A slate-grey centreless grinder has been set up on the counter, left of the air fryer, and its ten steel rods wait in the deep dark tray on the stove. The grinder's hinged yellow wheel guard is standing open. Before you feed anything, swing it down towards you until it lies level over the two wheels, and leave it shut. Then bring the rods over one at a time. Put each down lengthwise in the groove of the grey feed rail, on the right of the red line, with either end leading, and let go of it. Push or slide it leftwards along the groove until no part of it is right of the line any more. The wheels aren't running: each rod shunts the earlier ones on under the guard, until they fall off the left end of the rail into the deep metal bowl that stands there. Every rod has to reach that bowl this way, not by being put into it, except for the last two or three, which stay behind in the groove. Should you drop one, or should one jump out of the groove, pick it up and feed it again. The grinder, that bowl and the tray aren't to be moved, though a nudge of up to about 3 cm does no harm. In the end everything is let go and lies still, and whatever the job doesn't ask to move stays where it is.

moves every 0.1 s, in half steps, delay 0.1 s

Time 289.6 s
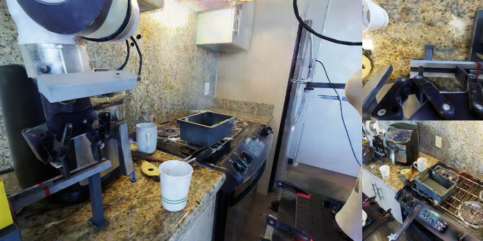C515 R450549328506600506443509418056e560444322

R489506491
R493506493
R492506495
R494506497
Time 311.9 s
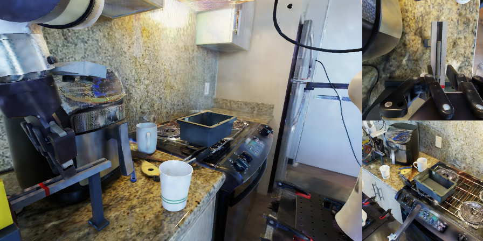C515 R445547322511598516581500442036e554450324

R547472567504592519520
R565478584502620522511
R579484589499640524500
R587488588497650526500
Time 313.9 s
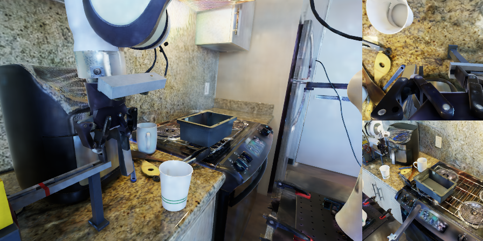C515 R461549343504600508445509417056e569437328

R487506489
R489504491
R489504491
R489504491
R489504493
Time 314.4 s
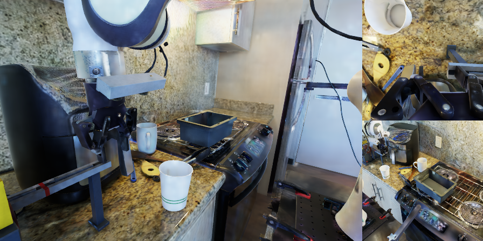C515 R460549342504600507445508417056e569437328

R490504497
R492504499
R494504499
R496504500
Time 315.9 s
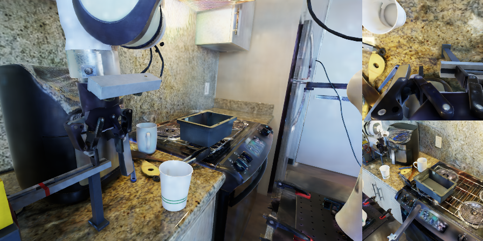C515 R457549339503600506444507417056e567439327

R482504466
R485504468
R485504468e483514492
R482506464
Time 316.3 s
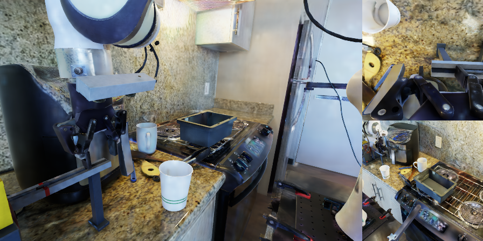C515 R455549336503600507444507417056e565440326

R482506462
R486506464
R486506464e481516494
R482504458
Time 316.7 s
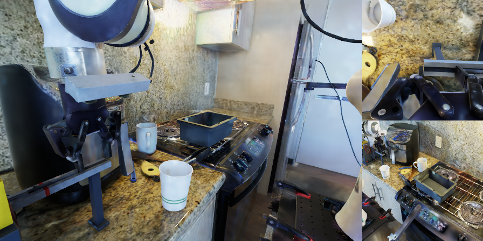C515 R453549333503600507444507418056e564441325

R480506458
R482512460
R484516462
R486514464
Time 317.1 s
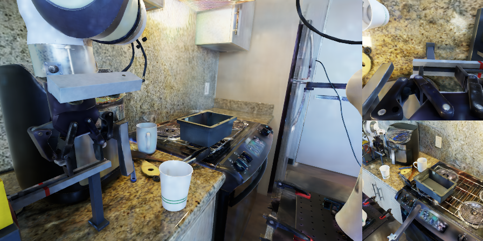C515 R450549329503600507444507418056e562443324

R486510464
R484512462
R484512462
R484512462
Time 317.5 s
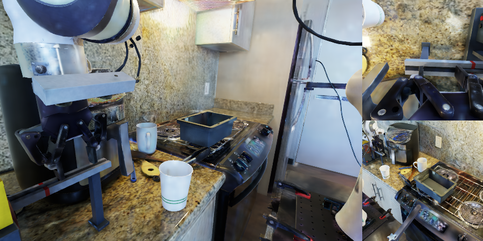C515 R448549326503600507444507417056e560444323

R486512464
R486512464
R488512466
R491512471
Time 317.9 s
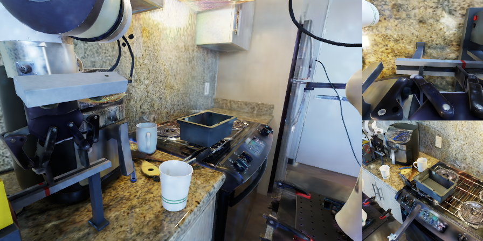C515 R445549322503600507444507417056e559446322

R491514471
R493512473
R495512475
R496510479
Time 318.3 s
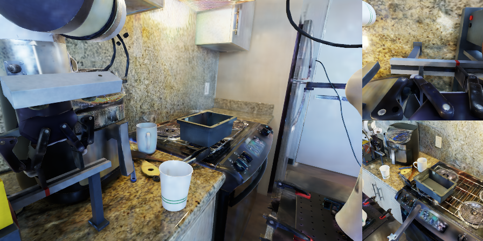C515 R444549321503600507444507417056e557447321

R500506482
R502506486
R500500500500500500500
hold
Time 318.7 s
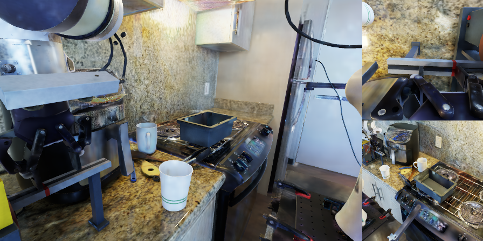C515 R444549320503600507444508417056e557448321

hold
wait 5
R500486500
R500474500
R504448500500500502531
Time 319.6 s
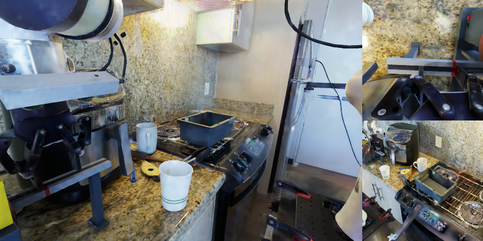C515 R443549320503600507444507418056e557448321

R508424501500500504531
R518386504499500506528
R530356503499498508520
R533328492499498510511
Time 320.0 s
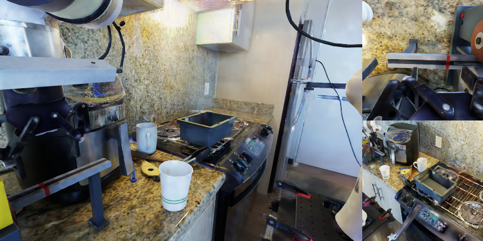C515 R442539319499600506444504418084e560445321

R535312478501498512500
R517336433500498516500
R501366396502498518500
R482416369504498517500
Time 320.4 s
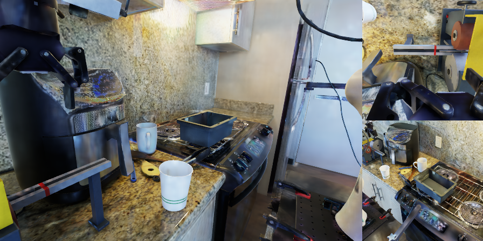C515 R442515311489599504444497417086e567439321

R469454362504500515500
R463478379505500513500
R454488400507500511500
R455490431505500511500
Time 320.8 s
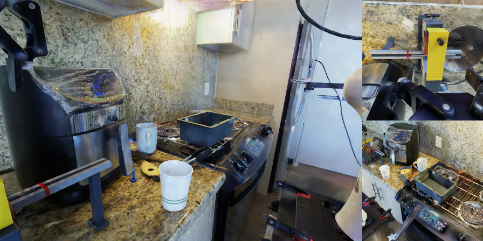C515 R439510290483599504445494417086e567440316

R459488451505500509500
R470486477505500507500
R481484494504500504500
R490484503
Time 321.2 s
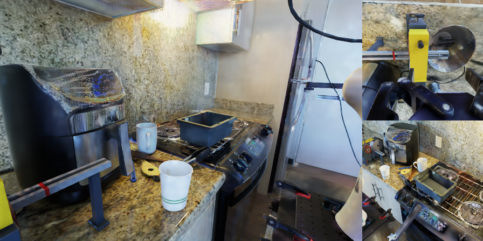C515 R435511283480598505445493417086e564443313

R495484506
R497486508
R497486508
R499488508
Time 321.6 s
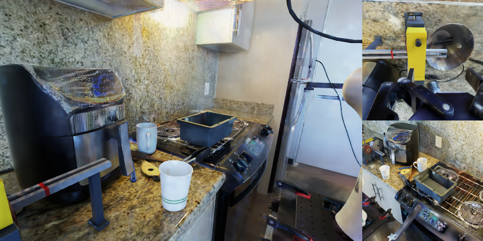C515 R434510283480598505445492417086e563444313

R501492506
R503496506
R504500504
hold
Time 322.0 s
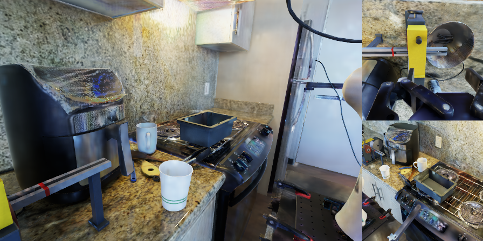C515 R434508284479598505445493417086e563444313

hold
hold
hold
hold
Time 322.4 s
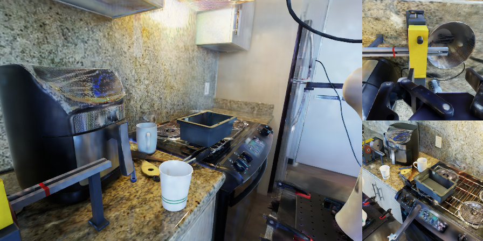C515 R434508284480598506445493417086e563444313

hold
hold
hold
hold
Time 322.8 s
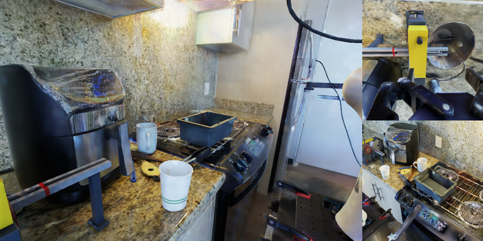C515 R434509284480598506445494417086e564444312

hold
hold
hold
hold
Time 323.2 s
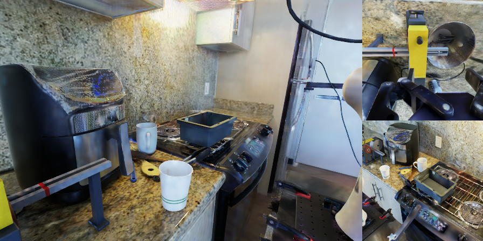C515 R434509284480598506445494417086e564444312

hold
hold
hold
hold
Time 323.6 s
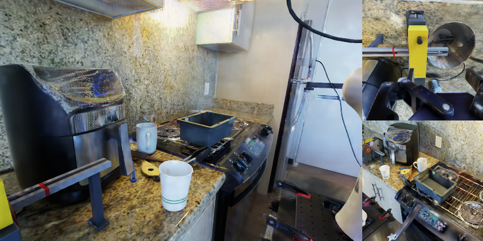C515 R434509284480598506445494417086e564444312

done
